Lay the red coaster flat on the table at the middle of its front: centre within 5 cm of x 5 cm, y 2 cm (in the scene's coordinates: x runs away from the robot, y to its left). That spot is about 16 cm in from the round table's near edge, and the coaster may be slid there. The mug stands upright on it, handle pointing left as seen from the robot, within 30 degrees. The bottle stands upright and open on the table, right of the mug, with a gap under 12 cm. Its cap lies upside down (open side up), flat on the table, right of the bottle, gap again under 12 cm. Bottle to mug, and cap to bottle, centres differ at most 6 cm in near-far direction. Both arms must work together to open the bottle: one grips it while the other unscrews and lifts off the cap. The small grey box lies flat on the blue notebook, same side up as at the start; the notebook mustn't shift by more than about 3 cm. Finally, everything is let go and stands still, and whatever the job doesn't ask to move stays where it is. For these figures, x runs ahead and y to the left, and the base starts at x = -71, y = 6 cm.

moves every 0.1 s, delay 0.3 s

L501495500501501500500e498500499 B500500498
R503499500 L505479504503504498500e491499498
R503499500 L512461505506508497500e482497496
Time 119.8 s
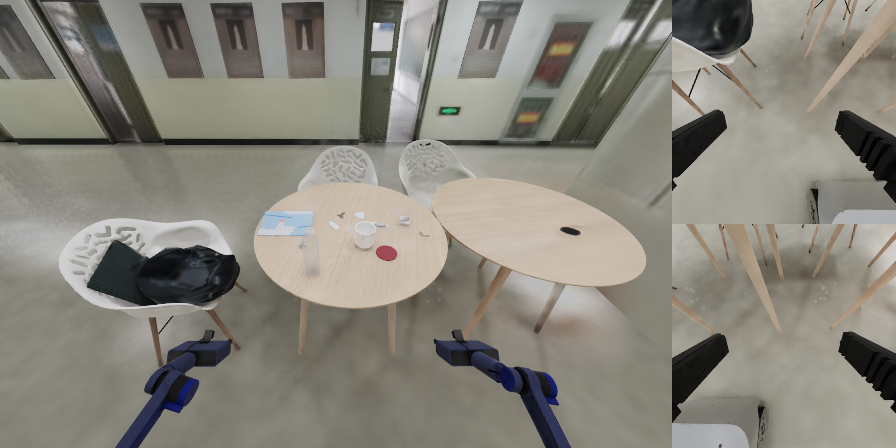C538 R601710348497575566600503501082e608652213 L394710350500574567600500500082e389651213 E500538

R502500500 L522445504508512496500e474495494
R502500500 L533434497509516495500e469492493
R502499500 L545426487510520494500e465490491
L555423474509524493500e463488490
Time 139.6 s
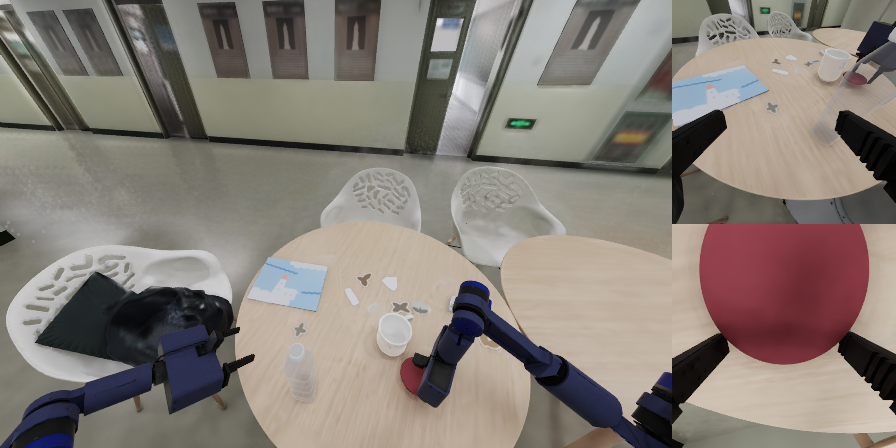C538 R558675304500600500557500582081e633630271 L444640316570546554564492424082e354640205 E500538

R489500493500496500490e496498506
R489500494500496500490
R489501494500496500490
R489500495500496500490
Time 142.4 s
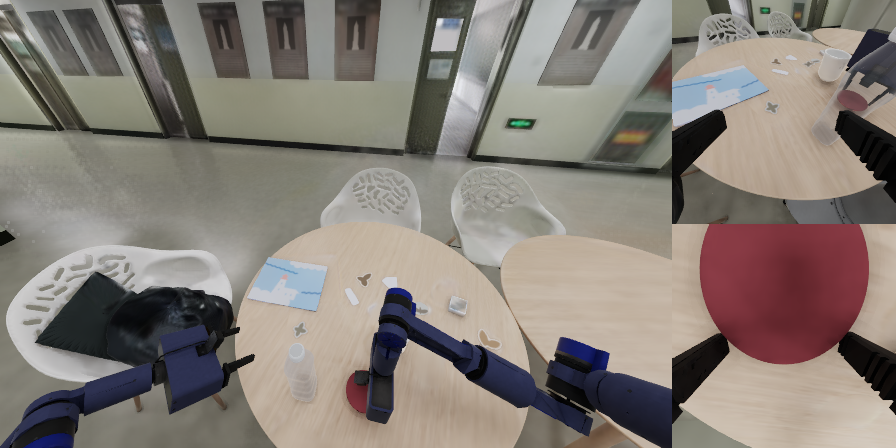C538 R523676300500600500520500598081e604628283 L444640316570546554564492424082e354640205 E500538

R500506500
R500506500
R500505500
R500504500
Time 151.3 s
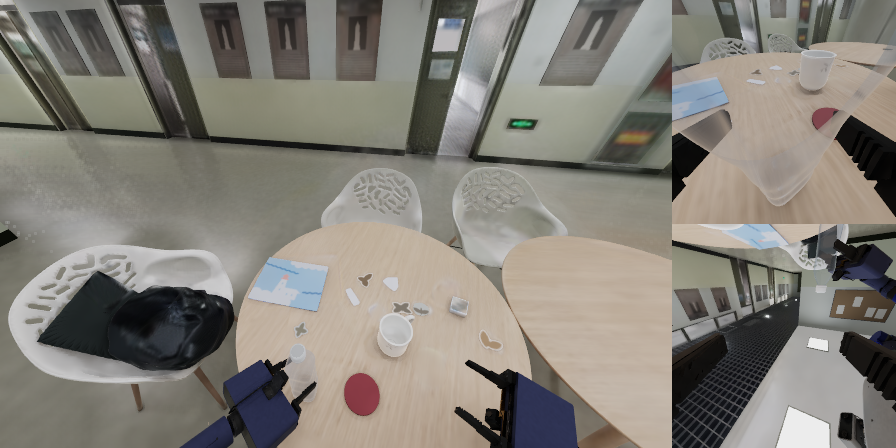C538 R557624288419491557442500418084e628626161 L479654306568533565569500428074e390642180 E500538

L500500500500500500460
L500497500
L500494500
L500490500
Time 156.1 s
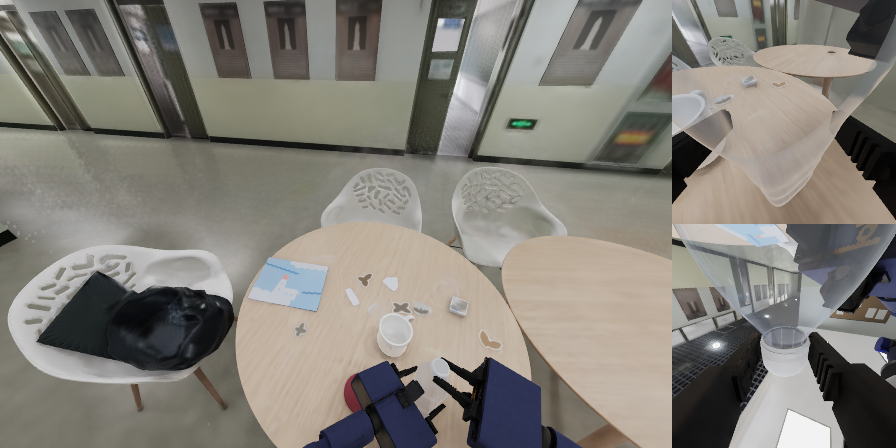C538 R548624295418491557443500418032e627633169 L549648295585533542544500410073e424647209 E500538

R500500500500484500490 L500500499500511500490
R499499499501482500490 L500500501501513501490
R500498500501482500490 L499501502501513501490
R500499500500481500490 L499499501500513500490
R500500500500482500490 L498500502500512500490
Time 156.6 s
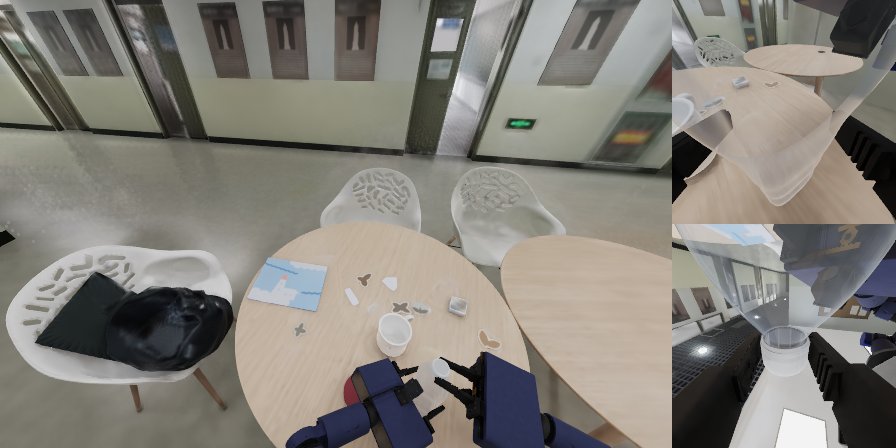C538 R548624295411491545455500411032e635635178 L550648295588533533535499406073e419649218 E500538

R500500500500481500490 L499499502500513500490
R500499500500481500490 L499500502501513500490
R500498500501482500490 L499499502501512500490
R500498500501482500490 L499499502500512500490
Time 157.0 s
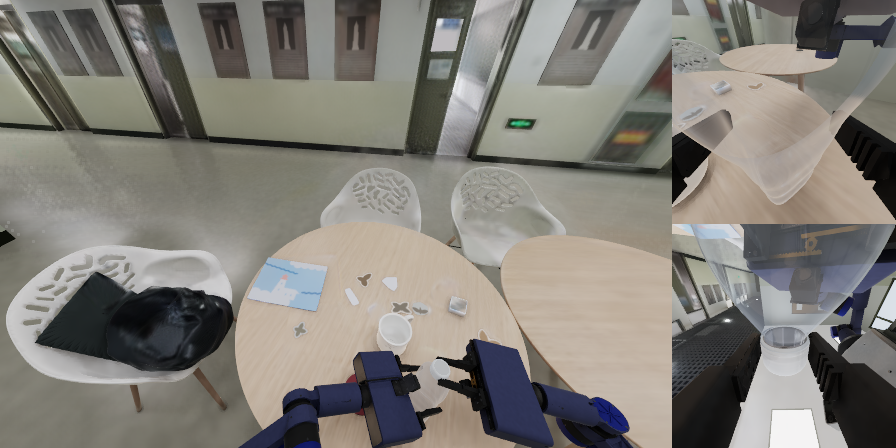C538 R548624294402490518482500402032e646637199 L550648294593533515516499401073e410649240 E500538

R500497500500481500490 L500499502500513500490
R500496502501482499490 L500500500499513500490
R500497501501482500490 L499499500499513500490
R500496500500481500490 L499499501500513500490
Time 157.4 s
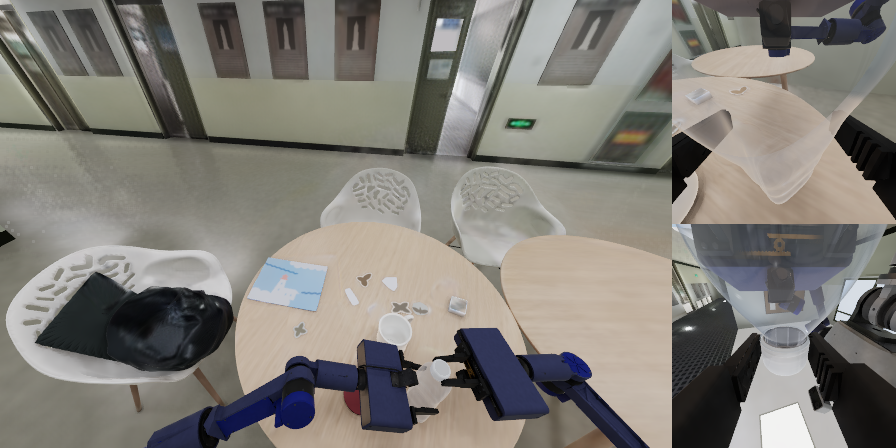C538 R548624294401490491509500400032e649638219 L550648294594533496496500400073e404644259 E500538

R500496500500481500490 L500498501500512500490
R500497501501482500490 L500498501499512500490
R499497500500482500490 L500499501499513500490
R499497500500482500490 L500499500500513500490
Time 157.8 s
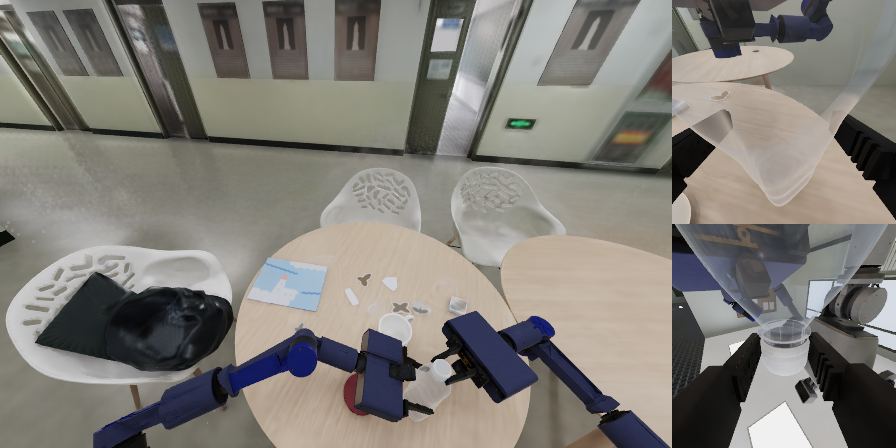C538 R548623293407491463537500407032e647637240 L549649293592533478476501403073e405637272 E500538

R500498500500481500490 L500499499500512501490
R500498500500481500490 L500498500499512500490
R500498500501481500490 L500498500499513500490
R499498501501482501490 L501498499500513500490
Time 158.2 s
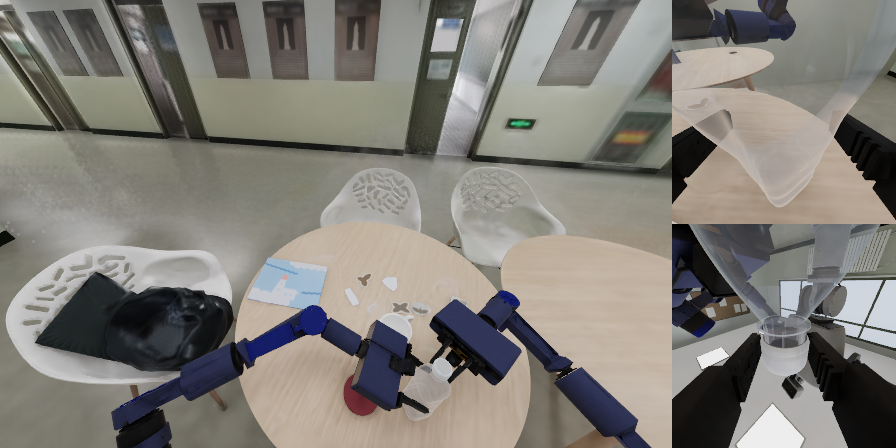C538 R548622293421491440561500420032e638635257 L549649293586533460458500409073e412631279 E500538

R499496500500490501490 L501498500500507500490
R499494501e508488511 L501498500
R500493501e515487508
R500493501
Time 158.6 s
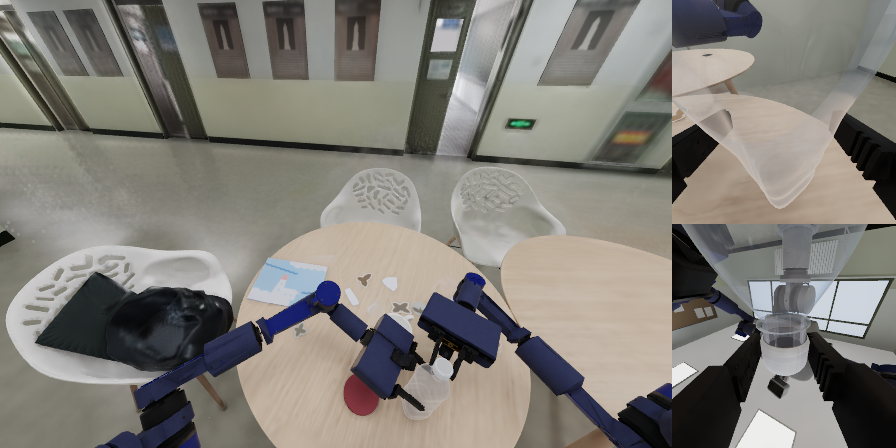C538 R548622293439491421579501439032e628632272 L549648293577533446442500418073e421625284 E500538

R500494500
R500495500
R500495500e508492504
R500495500e510491505
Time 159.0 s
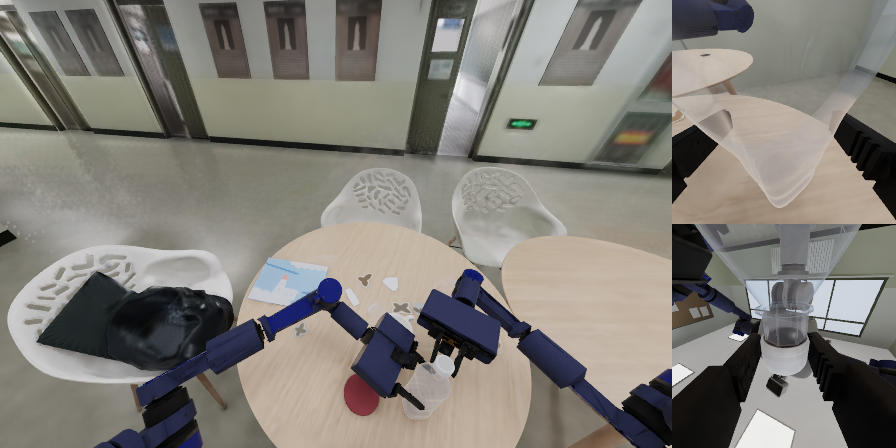C538 R548619293440491421580501439032e631628274 L549648293577533445442500419073e422624284 E500538

R501496501
R500497500
R500497500
R500496500
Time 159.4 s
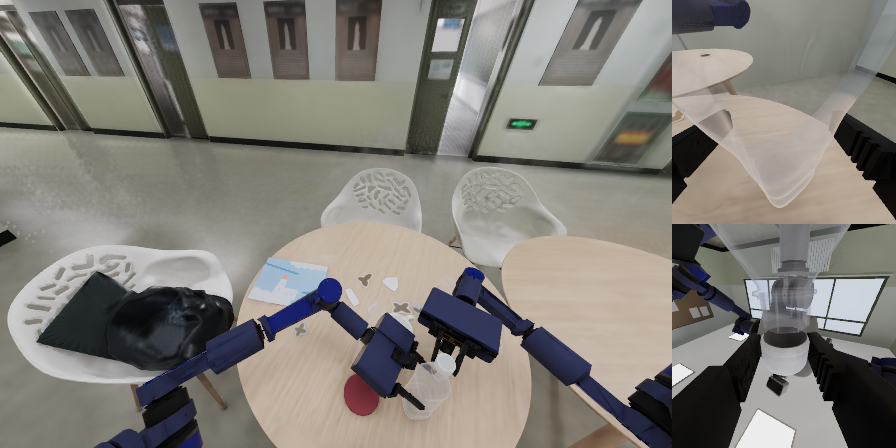C538 R548617293440491421580500439032e633626275 L549648293577533445442500419073e422624284 E500538

R500496500e507493504
R500497500e508492504
R500497500
R500496500
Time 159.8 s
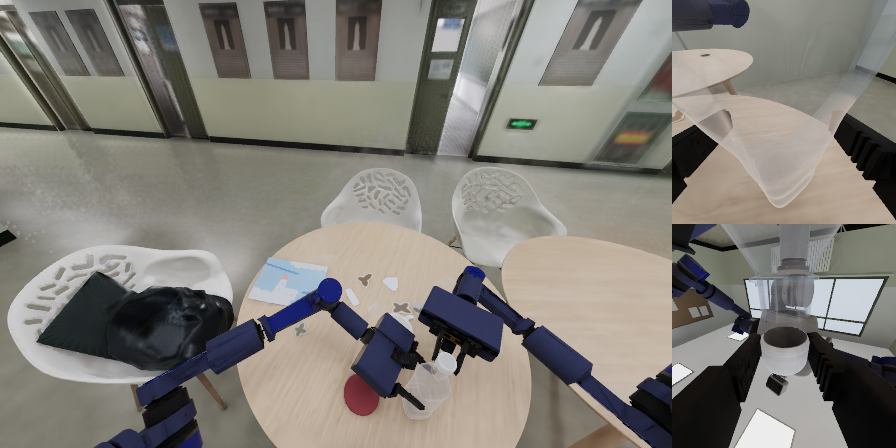C538 R548615293440491421580501440032e634626276 L549648293577533445442500419073e422624284 E500538

R500496501
R500497501
R500497500
hold
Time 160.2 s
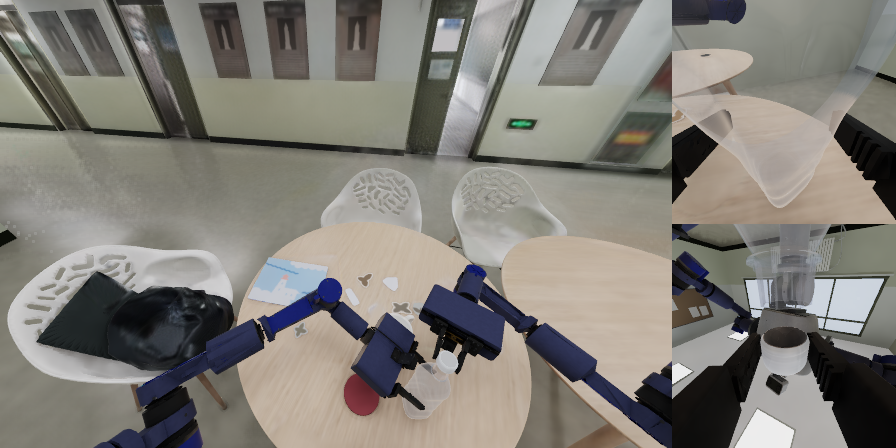C538 R548614293440491421580501440032e636624277 L549648293577533445442500419073e422624284 E500538

Re504496502
Re504496502
hold
hold
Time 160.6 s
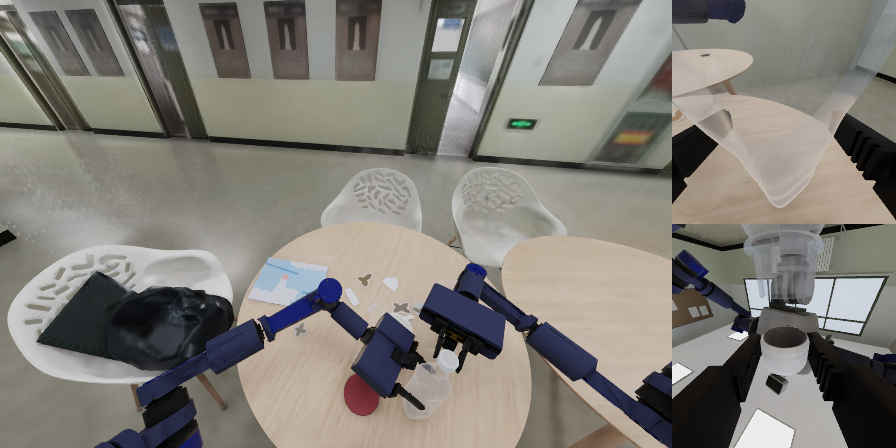C538 R548613293440491421580501440032e636623277 L549648293577533445442500419073e422624284 E500538

hold
R500501500514502518490 L500501501500493500490
R500501500528504537490 L501502502500485500490
R500500500531504541490 L499503501501483500490
R499500500531505541490 L499504501500484500490
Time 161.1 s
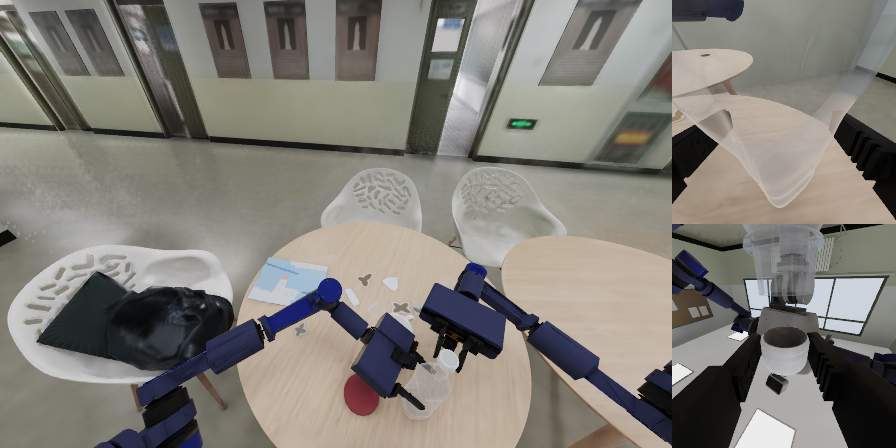C538 R548613293440491421579508439032e636623277 L549647293578533447444500417073e420625283 E500538

R505500498523506528490 L499504500500484499490
R511500497513506514490e518500489 L499504500500484500490
R514500498510506510490e524496490 L499504500501486500490
R514500497509505507490 L499503500501488500490
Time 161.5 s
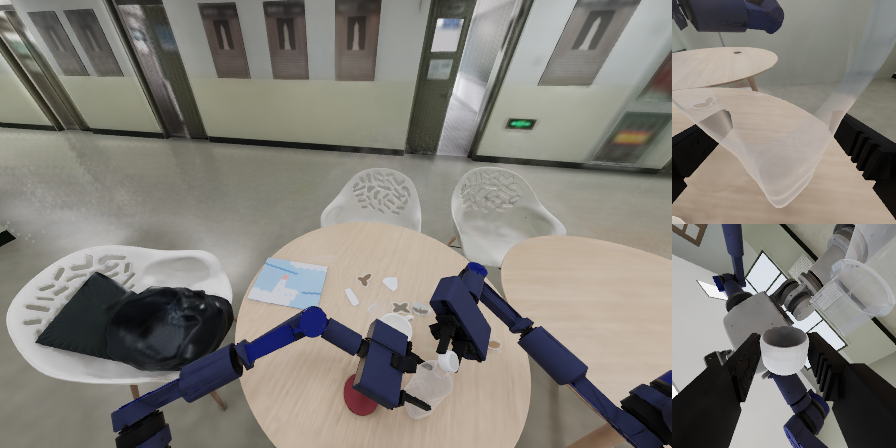C538 R549613293439492421550573454032e631629274 L550648294589533467466499406073e410633277 E500538

R513501497508505507490 L500503500500489500490
R513501497508505507490 L500505500501490500490
R514501497509505507490 L500507500500491500490
R514501498509504507490e518496490 L500508500500491500490
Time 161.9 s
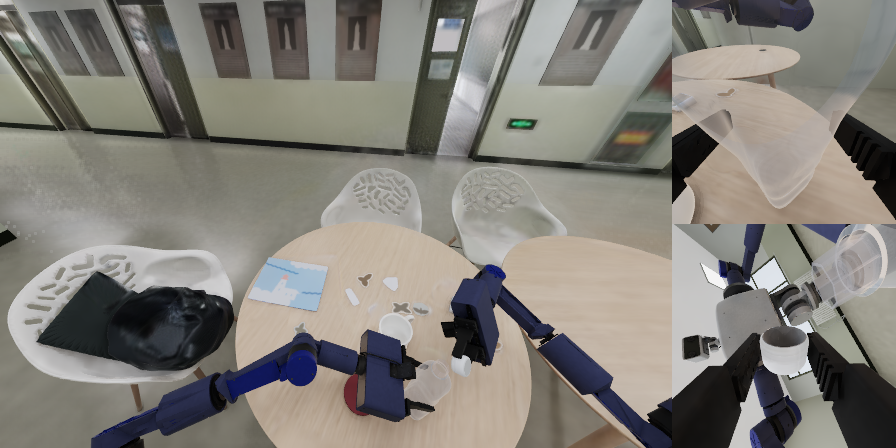C538 R554613292434494425534587463032e638629269 L550649295593533486486499401073e404639268 E500538

R513504498509504507490e517495490 L500506499500495500490
R512506497509505507490 L500505498
R511506497509504507490 L500503500
R509509498509504506490 L500503500
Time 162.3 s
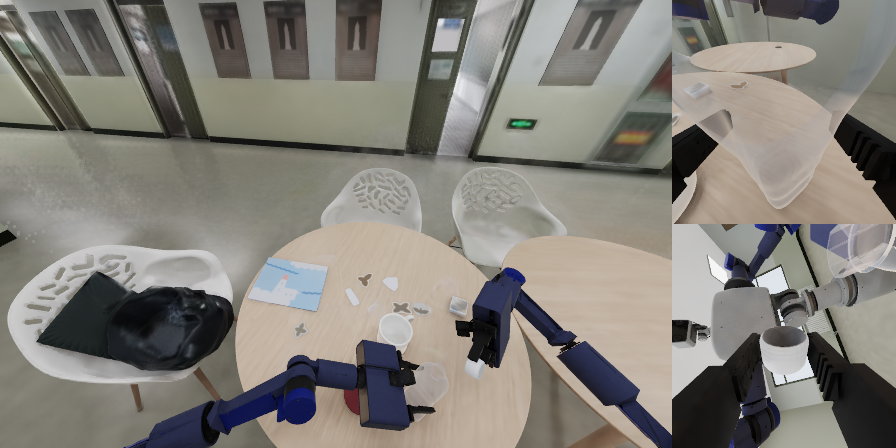C538 R560613291429496429521594474032e644629264 L550652295594534499499500400073e403644260 E500538

R507512499509504506490 L500503500
R507512498509504506490 L500503500
R505512499510504506490e509500488 L500503500
R503513500510504506490e507500490 L500502500
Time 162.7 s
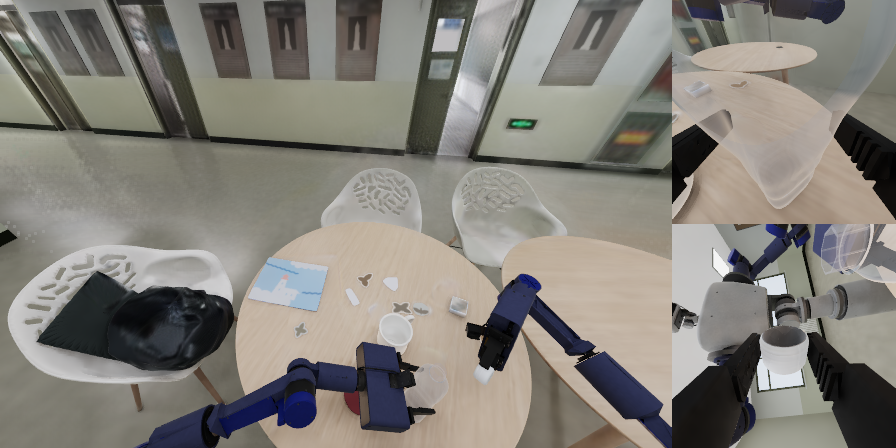C538 R564616290425498434510599487032e648629259 L550653295594533499499500400073e403644259 E500538

R503514500509504506490
R502514499509504505490 L500501500
R502514499510504505490 L500502500
R502514500510504505490
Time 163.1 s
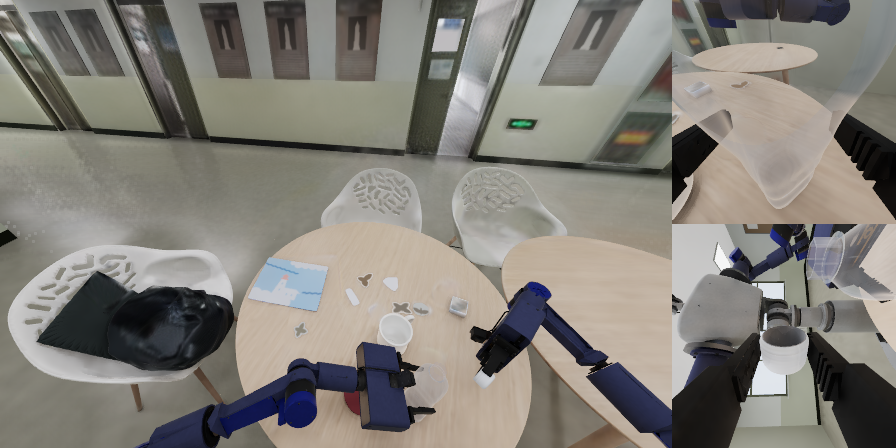C538 R566622290421501438499600502032e650630254 L550653295594533499499500400073e403644259 E500538

R502514500510504505490 L499501500500500500514
R502514499510503506490 L500501500500500500510
R502514499510503505490 L500501500500500500507
R502513500510504504490
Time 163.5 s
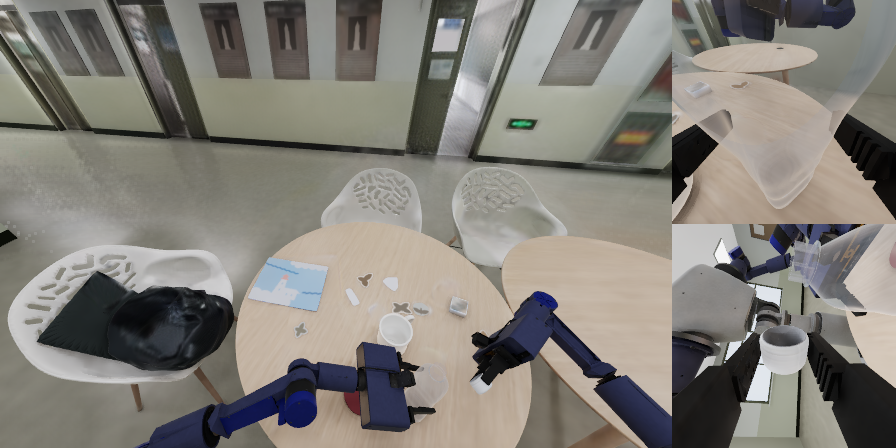C538 R566628290418503443492598518032e651632248 L550653295595533499499500400074e403644259 E500538

R502513500511504505490
R502514500511503505490
R501514499510503504490 L498500500
R502514500511503504490 L497499500
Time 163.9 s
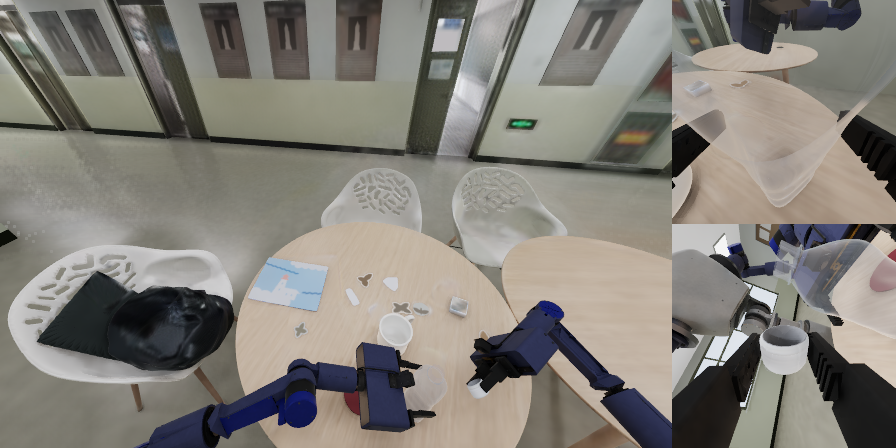C538 R567634289414505448485593534032e650634244 L550654295594533499499500400083e403644259 E500538

R502514500511503504490 L496499500
R502514500510503504490 L496499500
R502514499511503504490 L495499500
R502513499511503504490 L495499500
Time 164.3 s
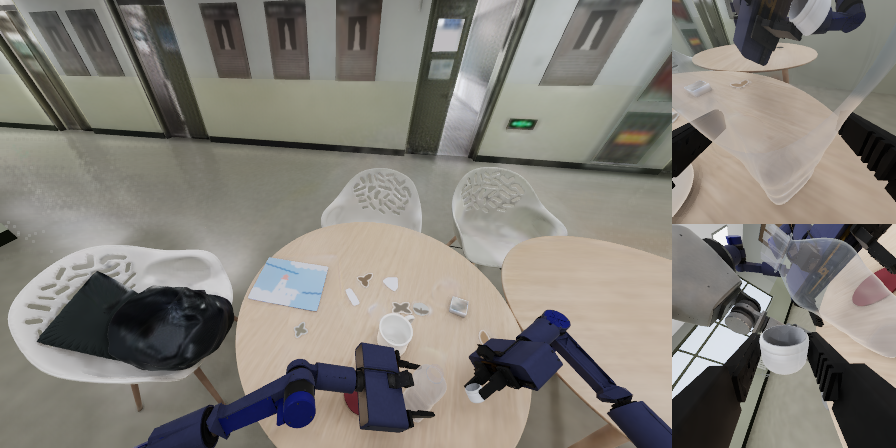C538 R568639289412508454481584550032e650635239 L549654295594533499499500400083e402644259 E500538

R502514500511503503490 L496499500
R501514500511503503490 L496498500
R502513499511503503490 L496499500
R502514500511503503490 L496499500
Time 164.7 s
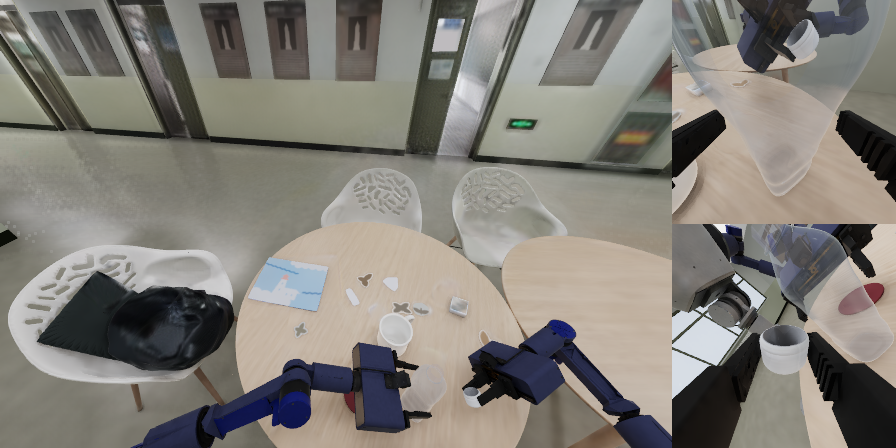C538 R569645289409510459479573565032e649637234 L547654295594533499499500400083e401644258 E500538

R501514500511503503490 L496499500
R501514499511503503490 L495498500
R501514499511503502490 L495498500
R501514500512502502490 L496499501
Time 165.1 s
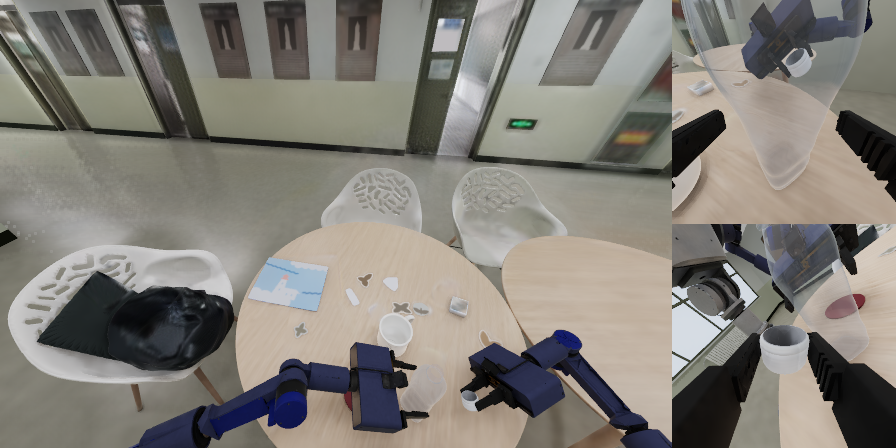C538 R570651289407512465479559578032e648638229 L546653295594533499499500400083e399645258 E500538

R501514500512502502490 L496499501
R501513500511503501490 L496498500
R500514500511502501490 L496498500
R500514500512502502490 L496498500
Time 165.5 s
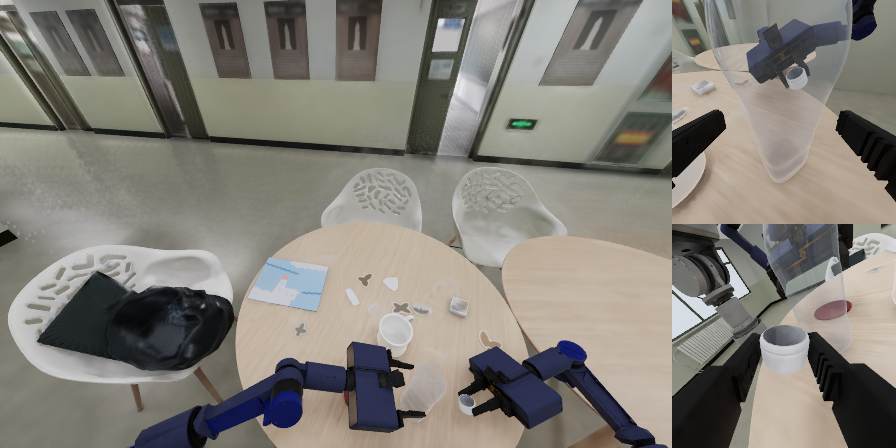C538 R570657289405515471480543588032e647640224 L544652295594533499499500400083e398645258 E500538

R500513500512502502490 L496498500
R500514500512502501490 L496498500
R500514500511502501490 L496499500
R500514500511502500490 L496498500
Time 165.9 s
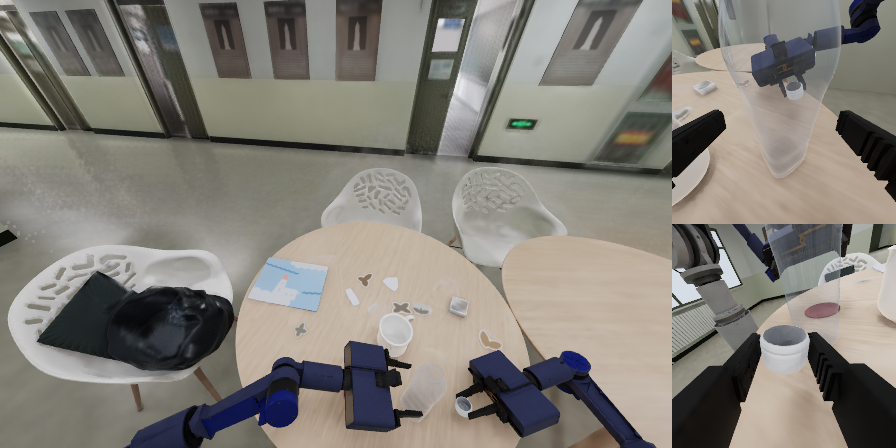C538 R570663289404517477482526595032e645641220 L542651295594533499499500400083e396645258 E500538

R500514500512502500490 L496498500
R500514500512502501490 L496498500
R500514500506501500490 L496498501
R500514500 L497498501
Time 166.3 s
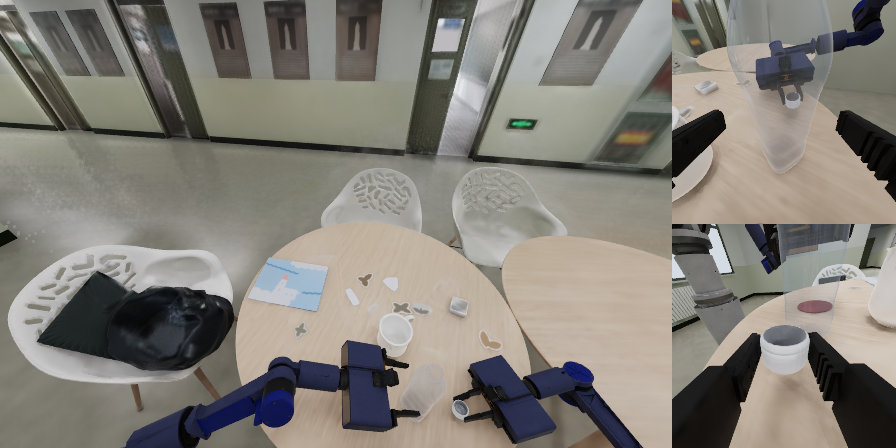C538 R570669289403520483485508598032e643642216 L541651295594533499499500400083e395645258 E500538

R500514500 L497498500
R499513500 L497498500
R499510500 L496498500
R500506500 L494497500
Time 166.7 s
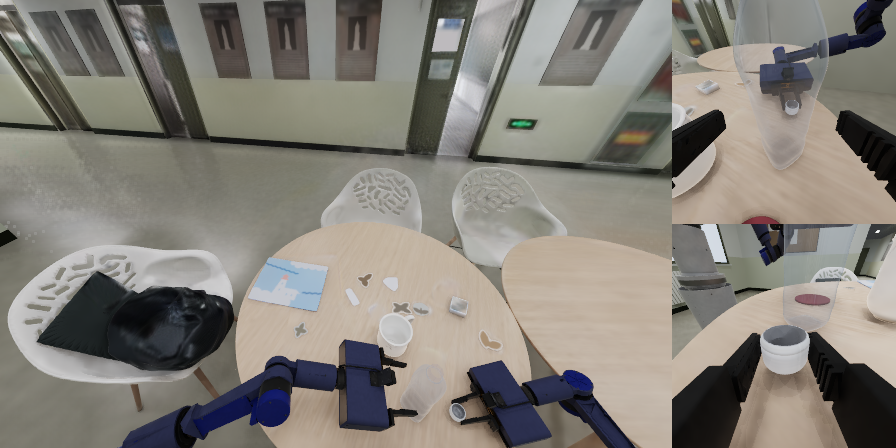C538 R571675289403521486486500599032e641643214 L539650295594533499499500400083e394645258 E500538

R500503500500500501527 L494496500
R500501500500500500527 L494497500
R500496500500500500533 L496498500
R501492500500500500517 L497498500
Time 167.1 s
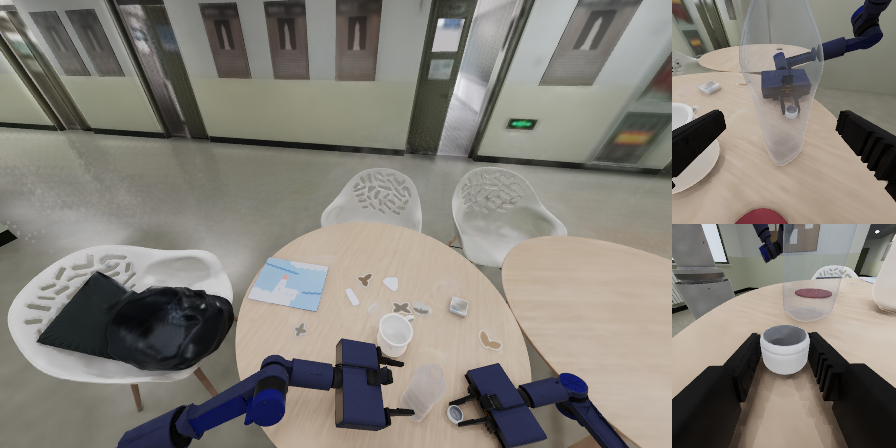C538 R570678289403521486486500599032e640643215 L538649295594533499499500400083e392645258 E500538

R502492501500500500506 L497499500
R501492500 L498499500
R501493500 L498499501
R501495500
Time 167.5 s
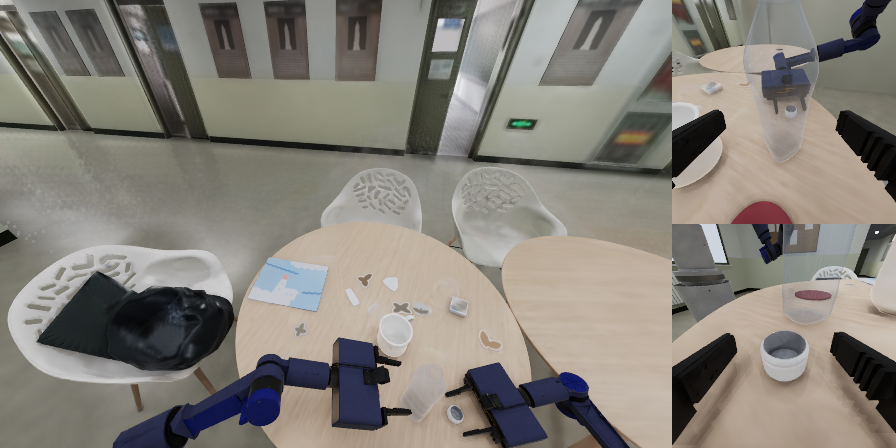C538 R570677289403521486486500599070e640643215 L536647295594533499499500400083e391645257 E500538

R504493501500500500512 L497495500
R507490501500500500512 L496490500
R509489501501500500506 L495488500
R508490501 L495489500
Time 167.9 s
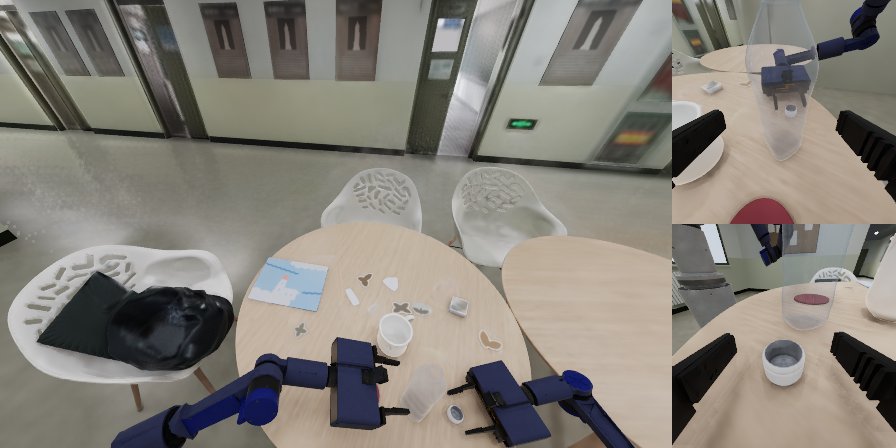C538 R571674290403520487486500599070e641643215 L535647295594533499499500400083e390645257 E500538

R504495501 L498495501
L500499501
hold
hold
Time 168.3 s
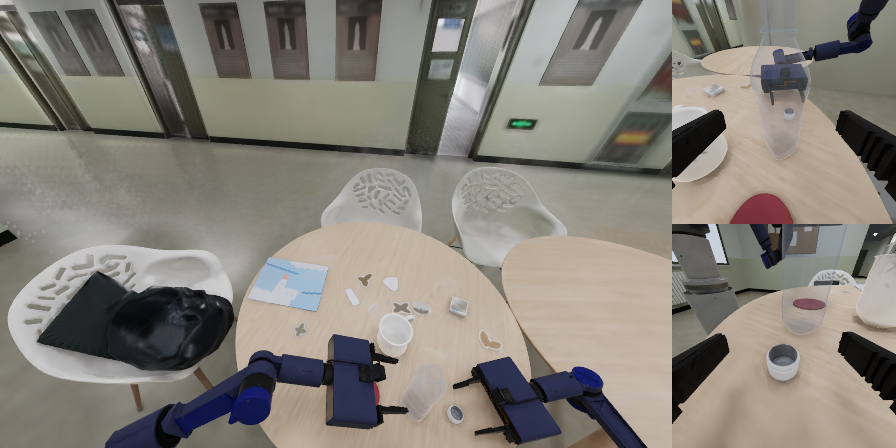C538 R574670290403521487486499599082e644642214 L533643294594533499499499400083e389644258 E500538

hold
L490501507501498501500e492500499
L464504527503494503500e474497499
L432506550505490505500e451492497
L402503566507486508500e433485495
L382494569509484511500e423477491
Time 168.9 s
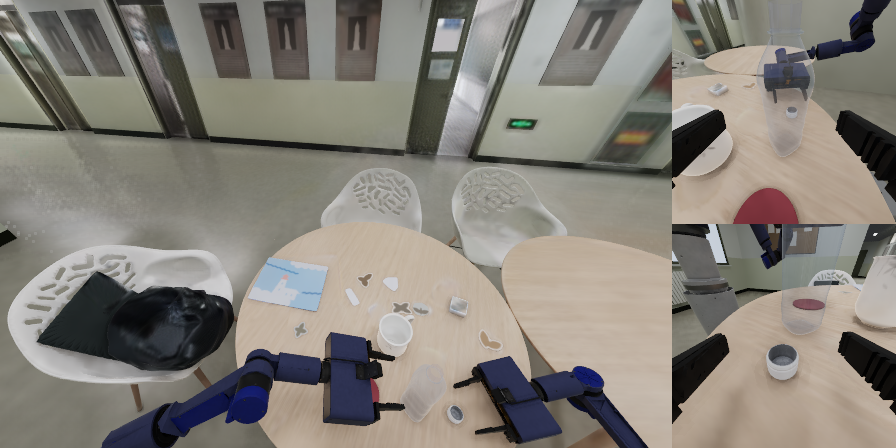C538 R574670290403521487487499599082e644641215 L529643297594534502501501400083e385643258 E500538

L374483563511484512500e422469486
L378473552513485512500e426464482
L393468538512487512500e438463480
L418470524510490510500e454468483
